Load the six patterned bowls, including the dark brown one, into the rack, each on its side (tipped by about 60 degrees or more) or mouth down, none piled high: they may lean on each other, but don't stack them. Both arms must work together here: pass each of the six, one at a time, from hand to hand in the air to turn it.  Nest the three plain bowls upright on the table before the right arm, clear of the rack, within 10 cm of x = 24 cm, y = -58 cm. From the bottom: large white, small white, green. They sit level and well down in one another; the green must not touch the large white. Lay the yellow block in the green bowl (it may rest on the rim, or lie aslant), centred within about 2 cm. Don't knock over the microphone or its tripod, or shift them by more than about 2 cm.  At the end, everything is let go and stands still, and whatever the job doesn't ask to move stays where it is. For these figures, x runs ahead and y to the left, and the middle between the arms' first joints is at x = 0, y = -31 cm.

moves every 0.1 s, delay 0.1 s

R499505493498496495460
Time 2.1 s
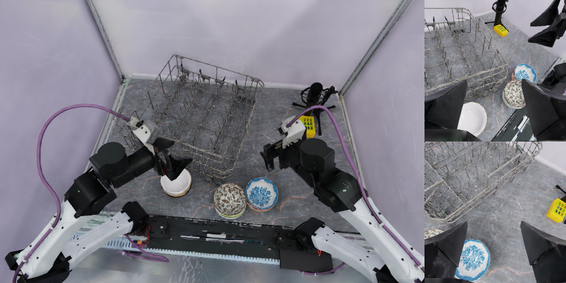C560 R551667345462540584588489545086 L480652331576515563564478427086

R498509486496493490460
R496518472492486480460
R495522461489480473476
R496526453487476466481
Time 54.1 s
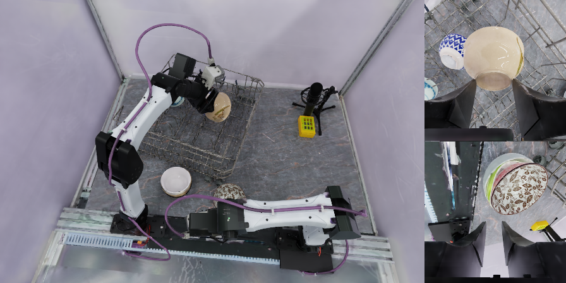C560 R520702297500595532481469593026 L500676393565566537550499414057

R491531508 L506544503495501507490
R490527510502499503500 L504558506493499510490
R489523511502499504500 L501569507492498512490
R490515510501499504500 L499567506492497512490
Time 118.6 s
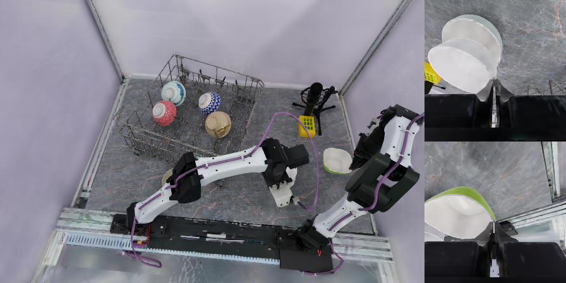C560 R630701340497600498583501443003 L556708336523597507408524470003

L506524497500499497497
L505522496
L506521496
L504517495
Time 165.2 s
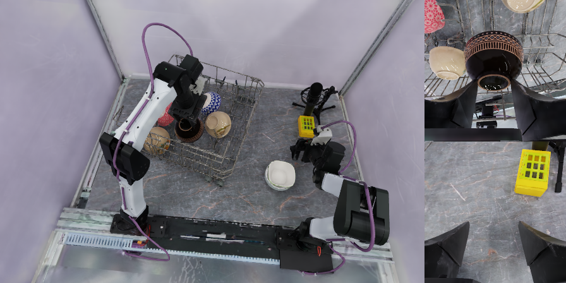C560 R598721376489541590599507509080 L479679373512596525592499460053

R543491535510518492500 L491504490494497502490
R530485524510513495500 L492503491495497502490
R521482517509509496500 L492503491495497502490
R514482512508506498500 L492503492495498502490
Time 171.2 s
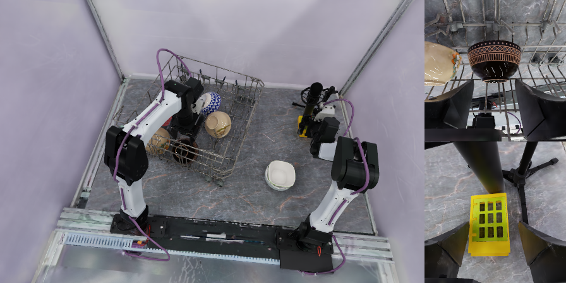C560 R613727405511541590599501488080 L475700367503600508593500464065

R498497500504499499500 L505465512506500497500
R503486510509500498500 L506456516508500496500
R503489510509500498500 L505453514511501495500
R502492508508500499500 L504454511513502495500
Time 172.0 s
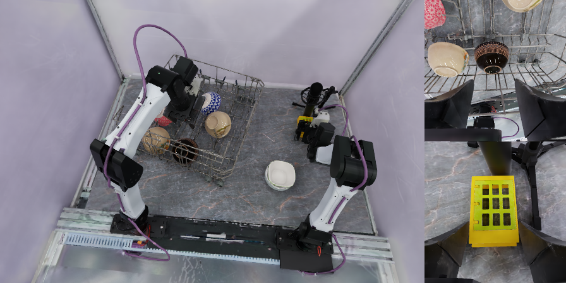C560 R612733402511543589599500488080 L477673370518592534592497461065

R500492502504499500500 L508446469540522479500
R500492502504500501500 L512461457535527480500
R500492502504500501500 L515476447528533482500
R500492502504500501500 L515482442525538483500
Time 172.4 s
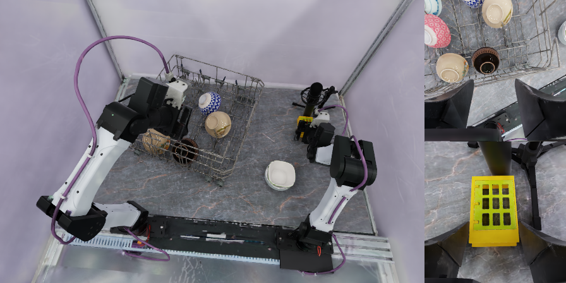C560 R612733402511543590599500488080 L475658352544569558582495443065

R501492502503499500500 L513493454519541486500
R501492503 L511503466515544489500
R501492503 L510507485510538493500
R501493503 L511512497506534497500
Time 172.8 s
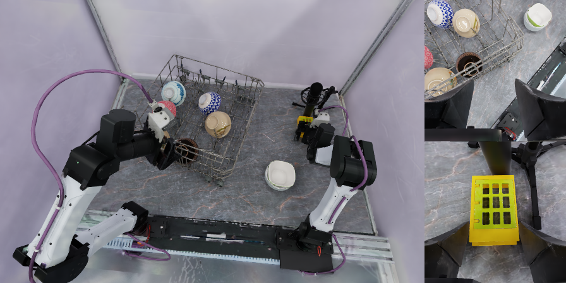C560 R612733402511542590599500488080 L474657335572551547556496417065

R501493503 L513507498505527498500
R500493503 L513504499504520498500
R500493503 L510502502503512499500
R500493503 L507502504502508499500
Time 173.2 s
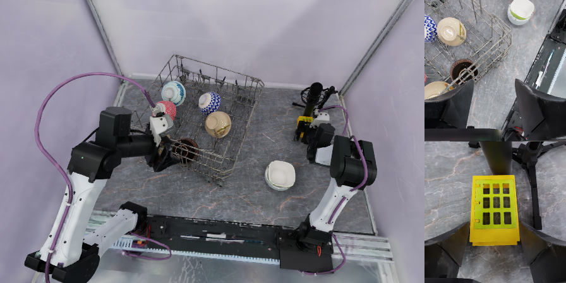C560 R612733402510542590599500489080 L476658332581548534540498408065

R500493503 L505503506502505499500
R500493503 L505503507501504500500
R501493503 L504503508
R501494503 L503501508
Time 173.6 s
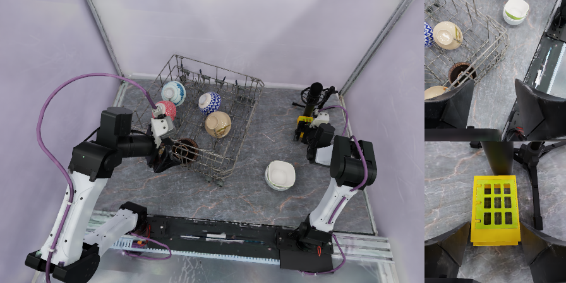C560 R611733402510542590599500489080 L476659332582548531536498407065

R501494503 L502499506
R501494503 L500497503
R501494502 L500497501
R501494503 L499498500
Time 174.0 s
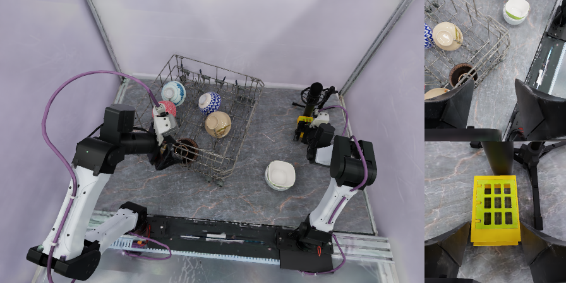C560 R611733402509542590599500489080 L477659334582549530535499406065

R501495502
R501496502
R501498502
R501498502
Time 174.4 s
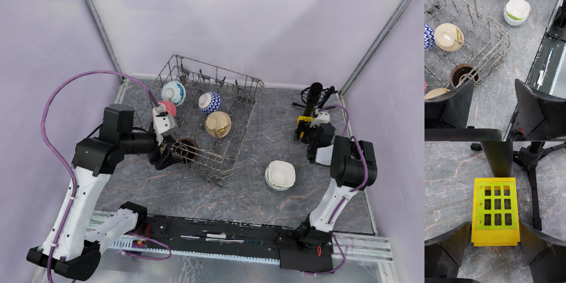C560 R611732402510541591599500489080 L477659334582548531535500406065

R501498501
hold
hold
hold
R500500500500500500470
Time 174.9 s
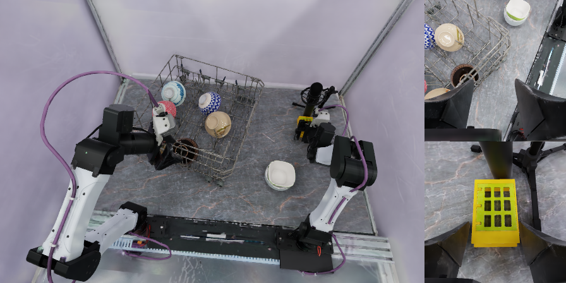C560 R611732403510541591599500489080 L477659334582548531535500406065

R500500500500500500470
R500500500500500500479
R500500500500501500488
R500500500500500500488
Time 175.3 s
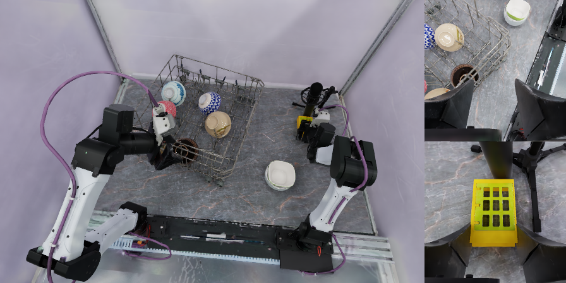C560 R611732403510541591599500489063 L477659334582548531535500406065

R500500500500500500488
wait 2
R499493493
R499486487
R497479478
R496479470
R495477460496500501490
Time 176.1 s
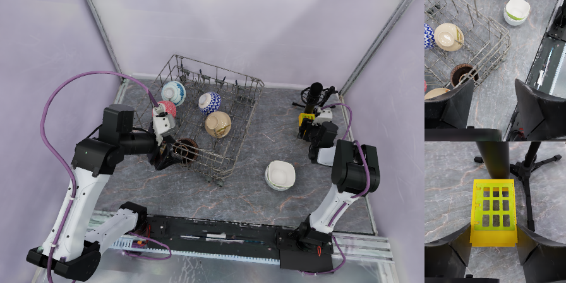C560 R611724401510537592599499489063 L477659334582548531535499406065

R495475453495500502490
R494470444494500502490
R493467439493500502490
R487476432491498503490
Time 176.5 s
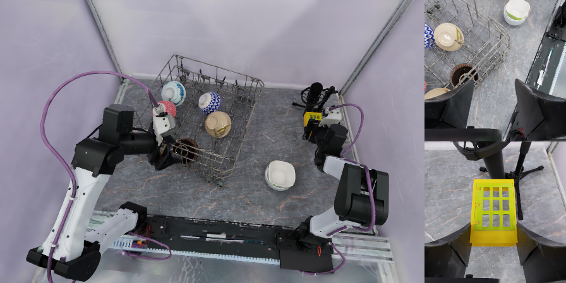C560 R610707389511532594599499489063 L477659334582548531535499406065

R482488426489496504490
R475508421487493504490
R471521418485490505490
R465528419485488504490
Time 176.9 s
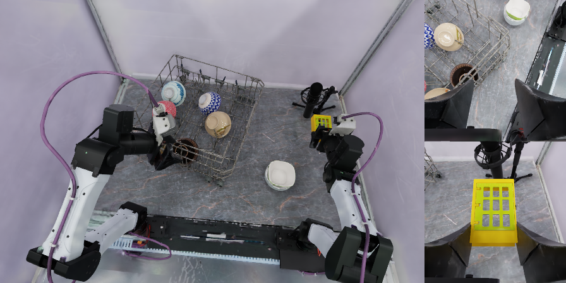C560 R605689369509526596600498491063 L477659334582548531535499406065

R461530421485486505490
R449536429485483505490
R441543436484480506490
R436552454483479506490
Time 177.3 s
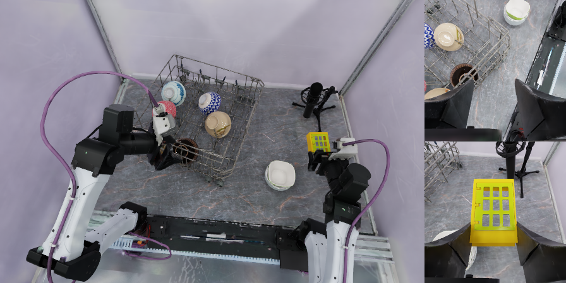C560 R593684344497522598600497504063 L477659334582548531535499406065

R434557468482478506490
R449553483483484505490
R470545493486494503490
R493532500489503502490
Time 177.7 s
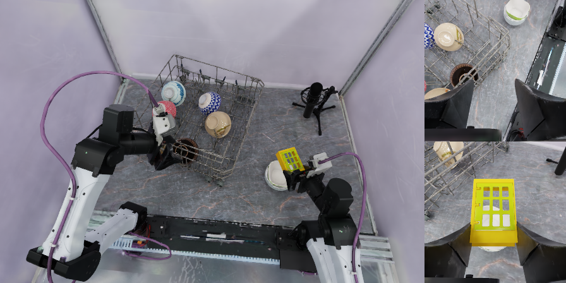C560 R570695336467529590594502534063 L477659334582548531535499406065

R504522503492507501490
R507515504495507500490
R505514503495505500490
R503514503495503500490
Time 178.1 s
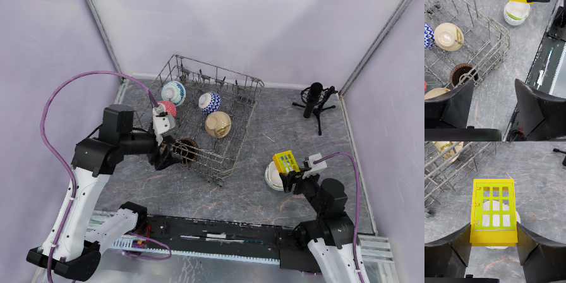C560 R571697336470531590595503530063 L477659334582548531535499406065

R502514502495502500490
R501512502496502500490
R501509502497502499490
R501504502
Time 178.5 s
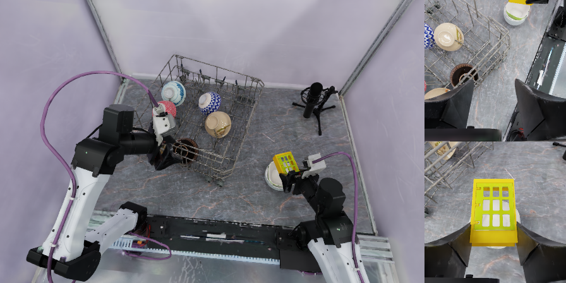C560 R572700336473535590596504527063 L477659334582548531535499406065

hold
hold
hold
hold
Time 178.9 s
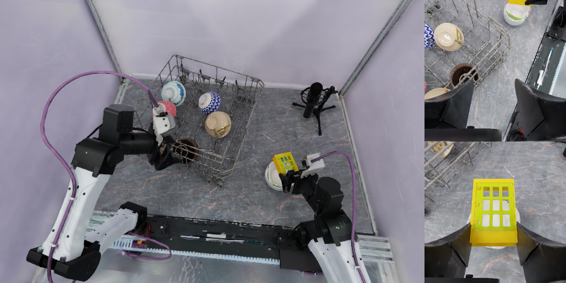C560 R572700337473535590596504527063 L477659334582548531535499406065

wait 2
R500506499
R500513499
R500520499
R500523498
R499520499
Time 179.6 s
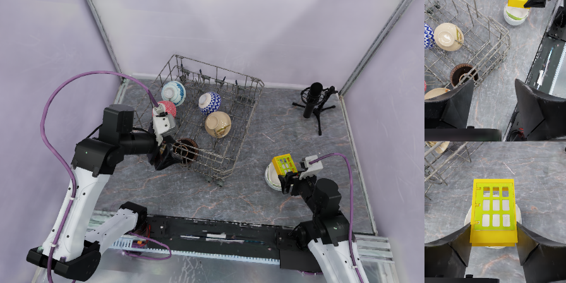C560 R572706337474536589596504527063 L477659334582548531535499406065

R499517499
R498509500
R499503500
R499502500
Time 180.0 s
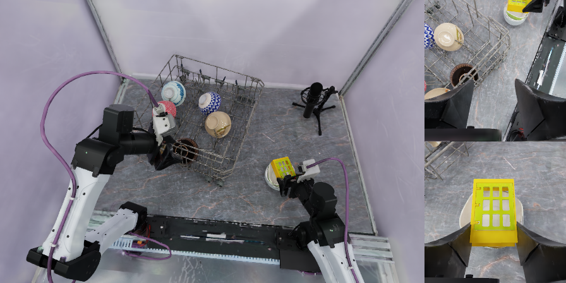C560 R572710337474535590596504527063 L477659334582548531535499406065

R499502499
R499502499
R499502499
R499502499
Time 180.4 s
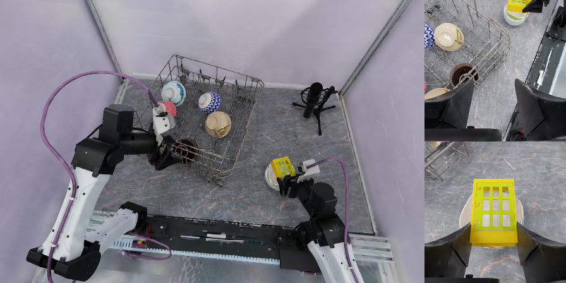C560 R572710337474535590596504527063 L477659334582548531535499406065

R499502499
R499502499
hold
hold
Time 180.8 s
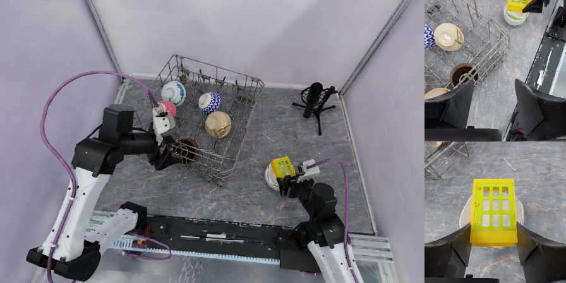C560 R572710337473534590596504527063 L477659334582548531535499406065

hold
R500501499499499500516
R500501499499499500516
R500501499499499500514
hold
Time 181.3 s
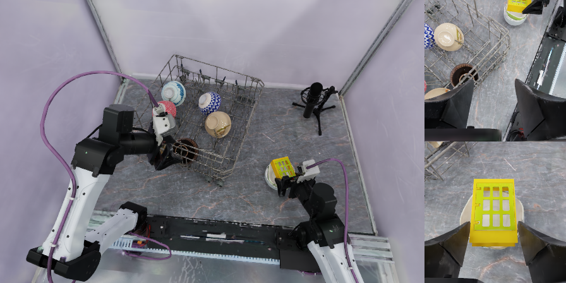C560 R572710337473534590596504527077 L477659334582548531535499406065

hold
hold
hold
hold
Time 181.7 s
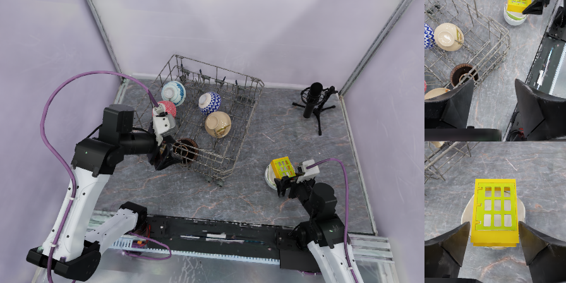C560 R571710336472534590596504528078 L477659334582548531535499406065

hold
R500490500
R500478500
R501462501
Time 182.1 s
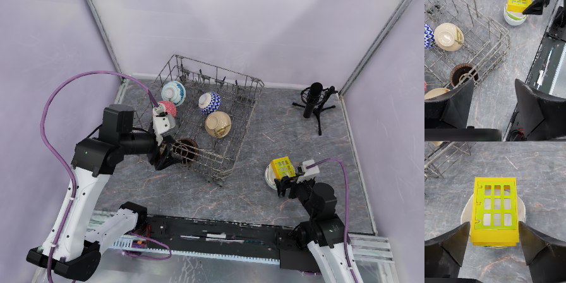C560 R571710336472536589596505528078 L477659334582548531535499406065

R500448502
R501440501
R500438500
R501448499
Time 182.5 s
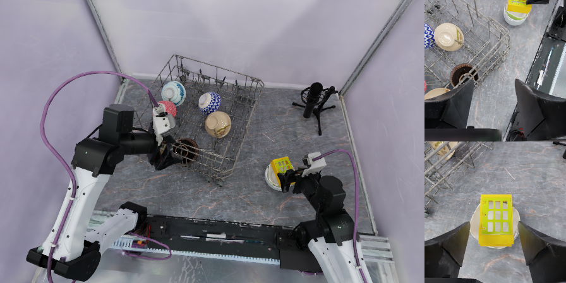C560 R572695337472535590596505528078 L477659334582548531535499406065

R501460499
R501480498
R500492497
R500496498
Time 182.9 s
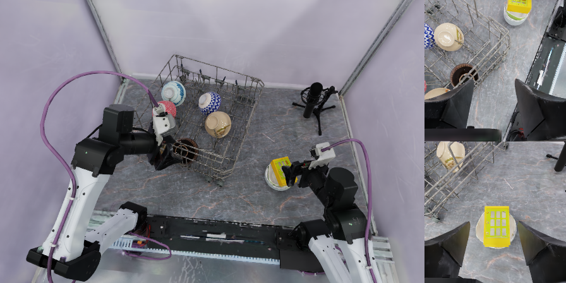C560 R572684337472535590596505528078 L477659334582548531535499406065

R500496499
R500494500
R500493500
R500493500
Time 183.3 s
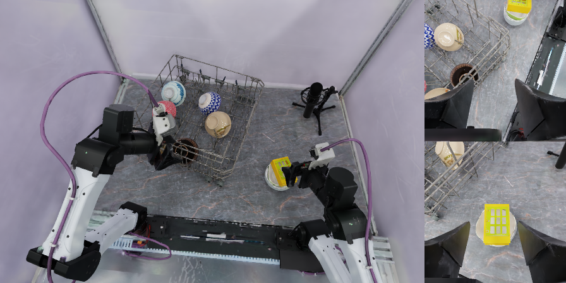C560 R572684336472536589596505528078 L477659334582548531535499406065

R500494500
R500497500
hold
hold
